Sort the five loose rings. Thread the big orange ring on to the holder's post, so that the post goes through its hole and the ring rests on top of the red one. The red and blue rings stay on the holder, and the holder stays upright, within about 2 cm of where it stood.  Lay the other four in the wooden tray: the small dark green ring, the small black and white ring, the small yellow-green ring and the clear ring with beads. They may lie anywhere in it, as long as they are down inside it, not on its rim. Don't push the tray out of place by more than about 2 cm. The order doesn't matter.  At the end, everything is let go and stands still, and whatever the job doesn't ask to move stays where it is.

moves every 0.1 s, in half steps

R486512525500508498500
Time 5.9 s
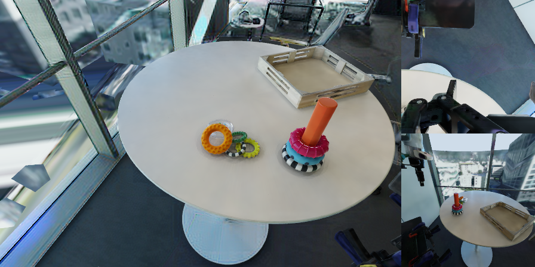C546 R562556284488597478415479452087e661455229

R472522548499516496500
R468524552499516494500
R459528566499520492500
R451530578499522492500
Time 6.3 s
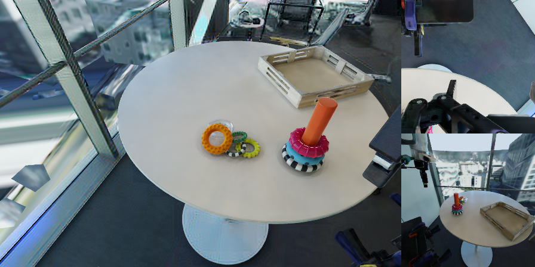C546 R559560290488597478411480459087e656453234

R444534587500524490500
R452528571501520492500
R450530572498520490500
R446532576498522490500
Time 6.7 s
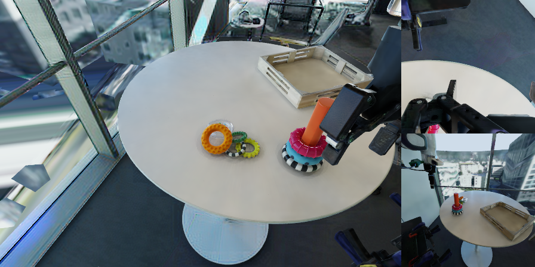C546 R554565300489597478407483469087e646452244

R442534585500524490500
R450528572501520492500
R448532574501520492500
R446532576501522492500
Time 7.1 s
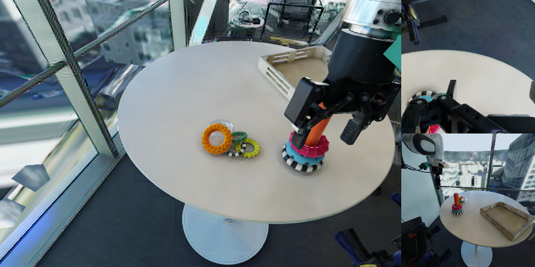C546 R548569309491597479403487479087e638452254

R441534583501526492500
R449528570499522494500
R450532574499522494500
R449534578499522492500
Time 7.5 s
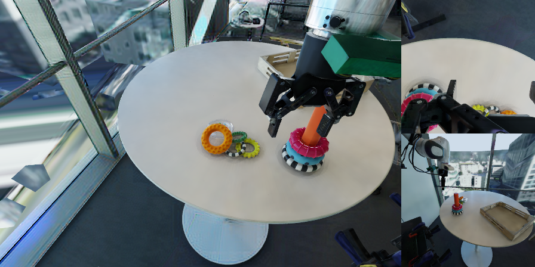C546 R542574318492597479401490490087e630455264

R444536587501524492500
R452530573501520494500
R450534576499522494500
R449536580499524492500
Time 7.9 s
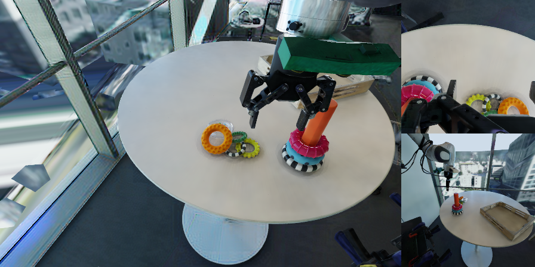C546 R536579328493598479400493501087e624459273

R446538589501526492500
R454532575501520492500
R454536573499520492500
R452536573498522490500
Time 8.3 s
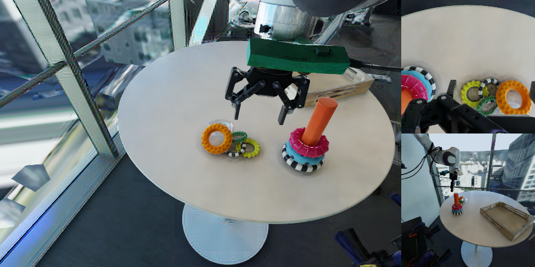C546 R531583337493598480401495510087e618464281

R449538578498526488500
R456532564498520488500
R457536566498520488500
R455538569498522488500
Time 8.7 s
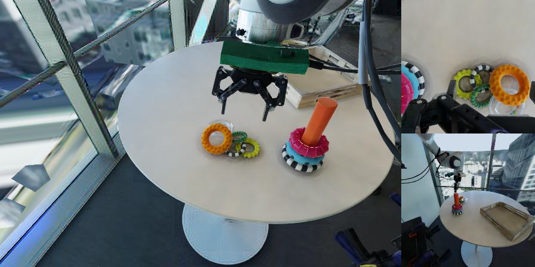C546 R524589347493598480403498523087e611472289

R454540573498524488500
R458534564498520488500
R464534559498516490500
R466532551498514490500
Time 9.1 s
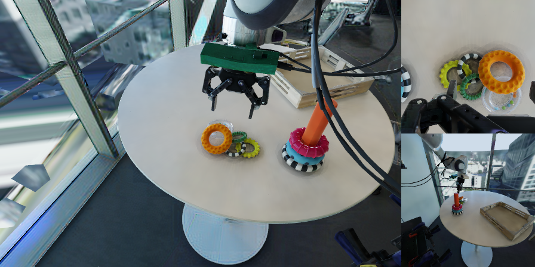C546 R519595355494598480405501532087e606481295

R471528546498514490500
R476524539498512490500
R480520534499510492500
R486512525501508492500
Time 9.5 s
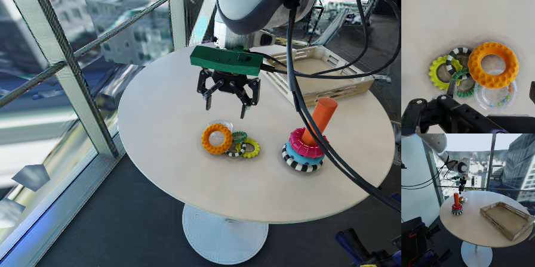C546 R516599360495598479407503538087e602487299

R489512520501506492500
R493512516501506492500
R495512515501506492500
R495514515501506492500
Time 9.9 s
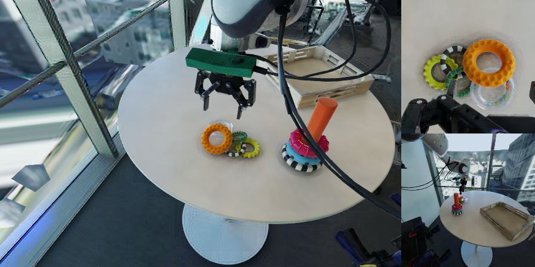C546 R514600362495598479408504540087e600490300

R496514515501506494500
R498510511501504494500
R499506508501502494500
R499502508
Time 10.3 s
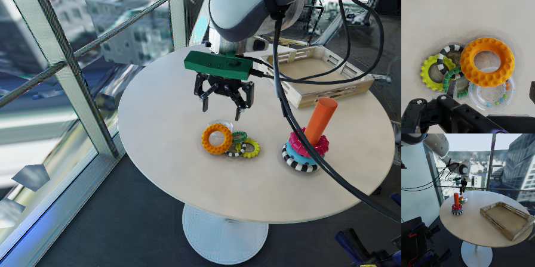C546 R514602362495598479409505542087e599492301

R501498506
R501498506
R503498506
R503498506
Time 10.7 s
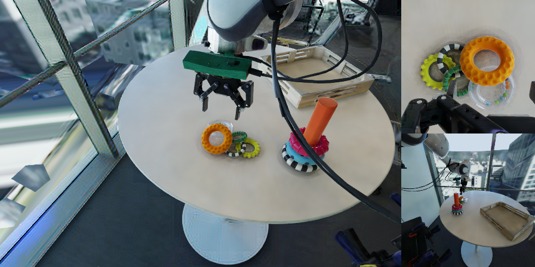C546 R514602363497598480409506542087e599493301

hold
hold
hold
hold
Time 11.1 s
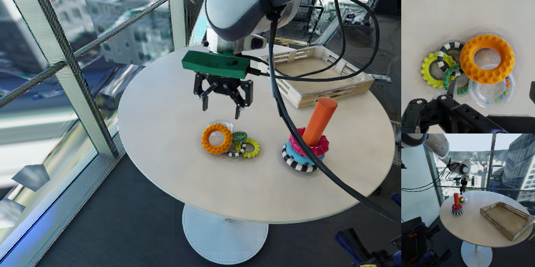C546 R514602363498598480410507542087e598494301

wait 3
R497524496498492502500
R497542492498484502500
R495556493499478504500
R491552495501480506500
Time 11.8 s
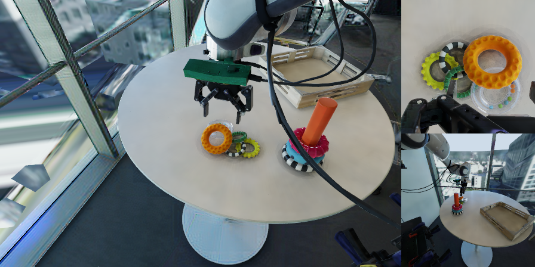C546 R515607362500598479408508537087e597496301

R487544498501486506500
R486536498501490508500
R486530500501494508500
R486524500503494508500
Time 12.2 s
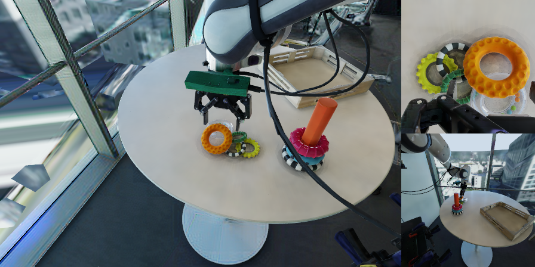C546 R515612361501598478407509534087e596498302

R486522500503496508500
R486522500503496508500
R487520498503496508500
R490520500501496508500
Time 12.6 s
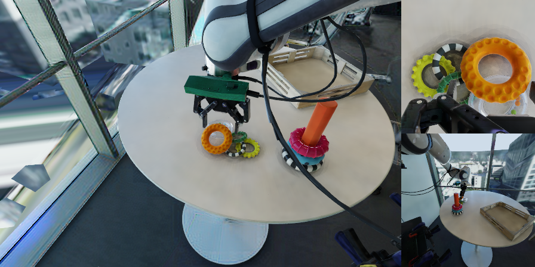C546 R514615361501598478406508534087e596500302

R490518500501496506500
R492512499501496506500
R490508502501496508500
R488506502503496508500
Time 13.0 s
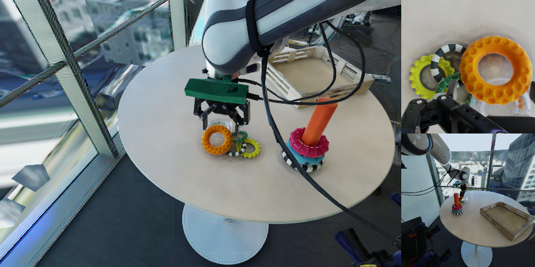C546 R515617361501598478406508534087e596500302

R488504502503496508500
R490504502503496508500
R494504499501496506500
R497504496
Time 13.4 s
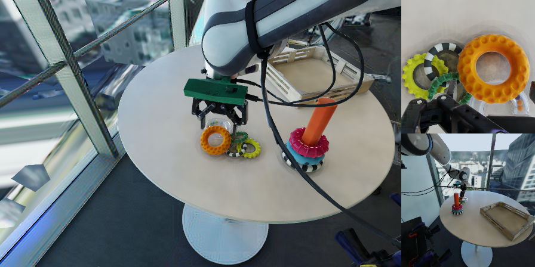C546 R513617361499598480406506533087e595500302

R501502496
R504500497
R504498499
R504496499
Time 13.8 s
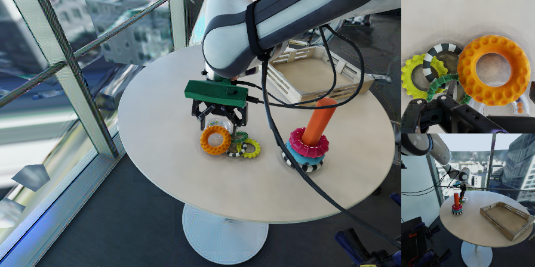C546 R513618361498598480405505532087e596500303

R502496500
R502496498
R502496498
R501496496
R502496498
R499498496
R497502494
R497502494
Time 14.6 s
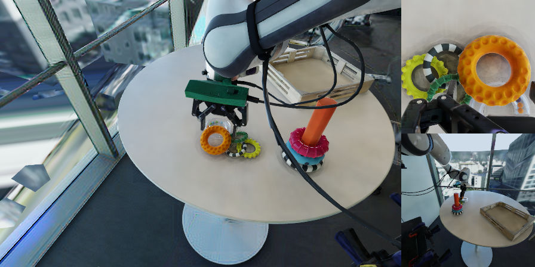C546 R513618361498598479405505532087e596500303

R497500496
hold
hold
R498500500500502500460
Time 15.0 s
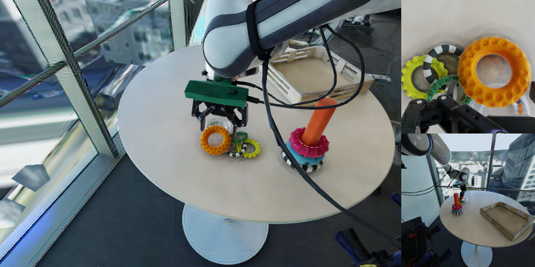C546 R513618361498598479405505532087e596500303

R498500500500502500460
R498500498500502500460
R500502498500502500460
R500502498500502498460
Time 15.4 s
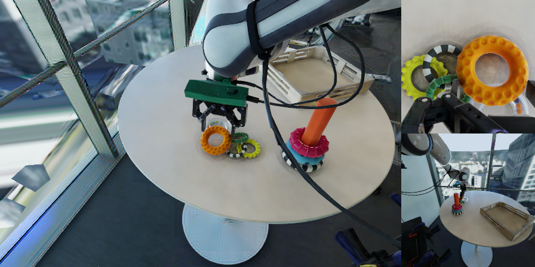C546 R513617361498598479405505532081e596500303

R500504498500502498460
hold
hold
hold
hold
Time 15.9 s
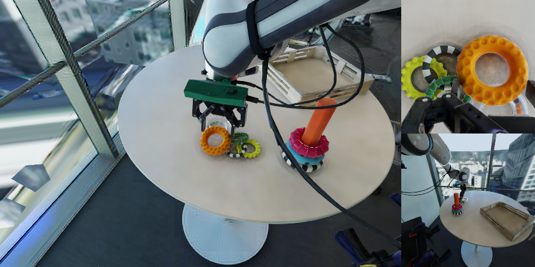C546 R513617360498598479406505533080e596500303

hold
R502504500
R502504500
R502504500
R502504500
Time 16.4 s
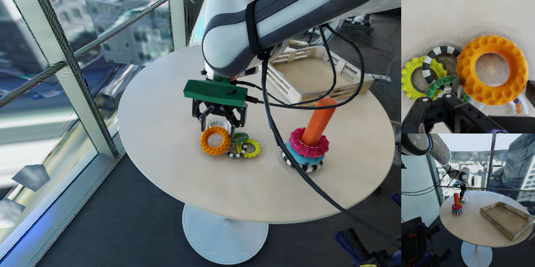C546 R512617360498598479406505533080e596500302

R502504500
R502504500
R502504500
R502504500
R502504500
R502504500
R502504500
R502504500
R502504500
R502504500
R506472499498498500490
R510438498
R532396495493498505490
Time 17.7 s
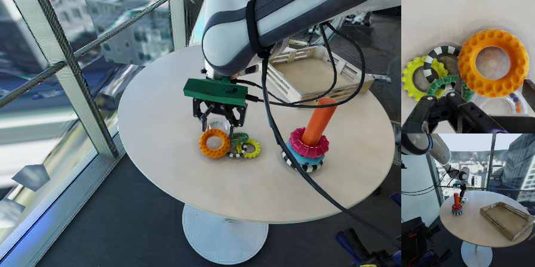C546 R513615360498598479406505533069e596498302

R551358491487498508460
R577336487484498511460
R569368486488496510460
R500500500500500500460
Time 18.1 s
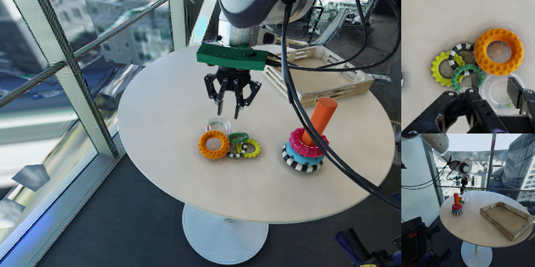C546 R519598362494597475406504535036e602489300

R500500500500500500460
R489520496500498500469
R491506508502498502478
R493490517505500503487
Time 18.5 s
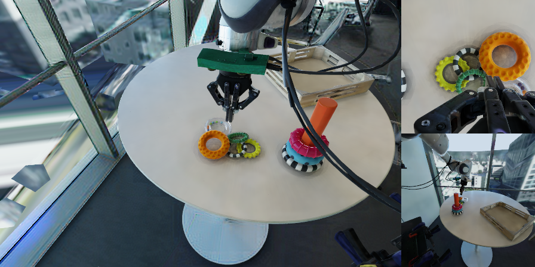C546 R520601359496596473406506535002e602489300

R491486518
R491486518
R491486518
R495488515
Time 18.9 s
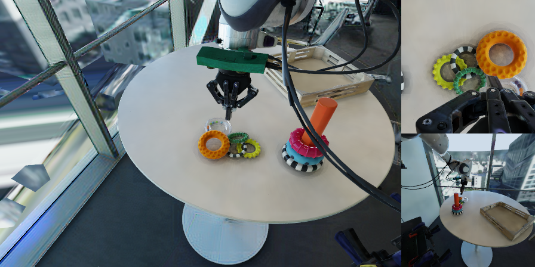C546 R519600360495596474406505535000e602489300

R498492511
R501496506
hold
hold
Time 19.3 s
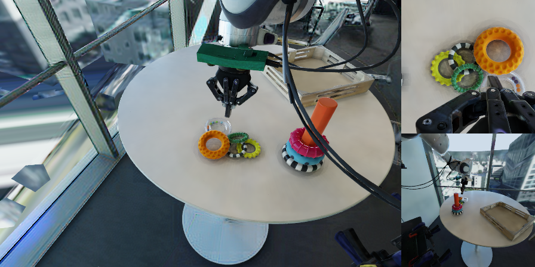C546 R519599362494597475406504535000e602489301

hold
hold
hold
hold
hold
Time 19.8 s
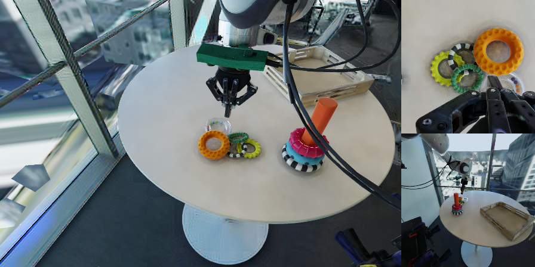C546 R518599362494597475406504535000e603489301

R500512500497512507540
R498524500494524513540
R498534498492534522540
R497538494490540524540
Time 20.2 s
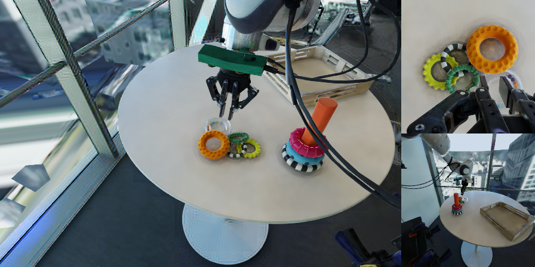C546 R517602363486596475410498545024e604489302

R500526490491530518540
R500520486491528518540
R495514483493526517540
R493512481493526517540
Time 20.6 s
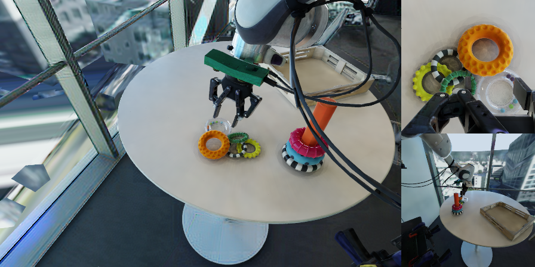C546 R517607363474593475418492557059e606488304

R499506484494520511533
R499504484494518511524
R498504486494520513516
R498506486494522513507
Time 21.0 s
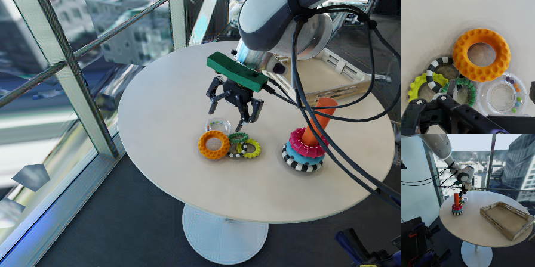C546 R515609363467591476424489564087e608488304

R500508486494522513500
R502504487496516511500
R504500489497508507500
R505494491497504505500
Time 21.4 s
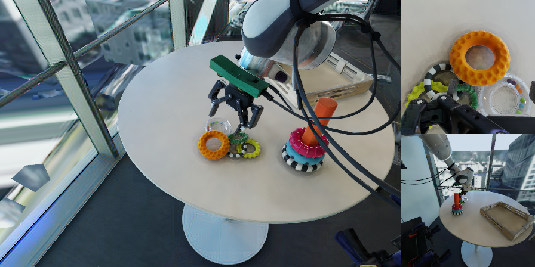C546 R515611362462590477429487570087e609488305

R505492493
R503492493
R505492493
R505494493
